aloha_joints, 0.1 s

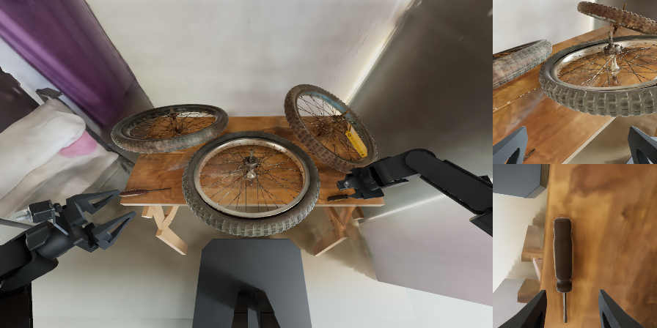R joints -19 55 39 -90 -3 68 30, 422 -349 72, 5 11 -99, 99 16 7, 40. L joints -30 -22 45 103 52 -74 -33, 324 333 238, 71 -64 -29, -67 -74 1, 79. Torso joints 40. Base. Camera 218 24 619, 50 0 -87, 0 -100 0
[-0.522, -0.388, 0.779, 1.805, 0.901, -1.299, -0.575, 0.79, -0.331, 0.956, 0.677, -1.571, -0.050, 1.195, 0.524, 0.40, 0.040, 0.000, 0.000, 0.000]

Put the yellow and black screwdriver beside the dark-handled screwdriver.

[-0.522, -0.388, 0.779, 1.805, 0.901, -1.299, -0.575, 0.80, -0.329, 0.914, 0.711, -1.525, 0.039, 1.166, 0.456, 0.42, 0.040, 0.000, 0.000, 0.000]
